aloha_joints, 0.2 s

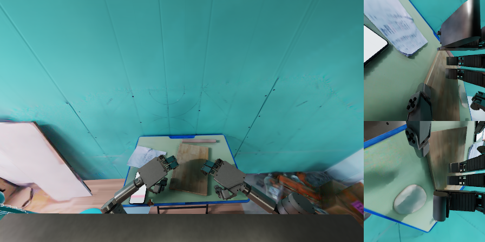R joints -118 79 -117 118 103 -24 57, 338 -163 65, 23 19 -95, -89 -36 -28, 58, tips -59 -58 142, -75 -126 141, -50 -143 139, -5 -90 64. L joints -76 -87 -73 79 -131 -54 -24, 375 68 62, 26 -25 -93, 81 -47 35, 53, tips -58 80 131, -65 138 125, -44 166 129, -11 105 33. Torso joints 23. Base. Camera 55 -2 704, 75 0 -66, 0 -100 0
[-1.329, -1.521, -1.266, 1.375, -2.294, -0.935, -0.416, 0.41, -0.058, 0.080, 0.131, -0.065, 0.138, 0.125, -0.044, 0.166, 0.129, -0.011, 0.105, 0.033, -2.063, 1.384, -2.045, 2.062, 1.789, -0.411, 0.995, 0.47, -0.059, -0.058, 0.142, -0.075, -0.126, 0.141, -0.050, -0.143, 0.139, -0.005, -0.090, 0.064, 0.023, 0.000, 0.000, 0.000]

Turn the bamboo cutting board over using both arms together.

[-1.329, -1.522, -1.266, 1.375, -2.294, -0.935, -0.416, 0.42, -0.058, 0.080, 0.131, -0.065, 0.137, 0.125, -0.044, 0.166, 0.129, -0.011, 0.105, 0.032, -2.125, 1.526, -1.977, 2.021, 1.803, -0.556, 0.854, 0.44, -0.059, -0.061, 0.140, -0.073, -0.122, 0.139, -0.048, -0.138, 0.137, -0.005, -0.090, 0.064, 0.023, 0.000, 0.000, -0.001]
